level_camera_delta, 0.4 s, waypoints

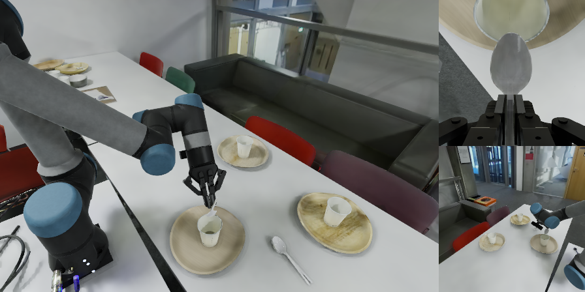R -10 531 443, 23 78 -58, 93 0 37, 6. Camera 735, 2 60 80, 100 -3 0

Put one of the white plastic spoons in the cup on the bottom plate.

R501538500500500500494
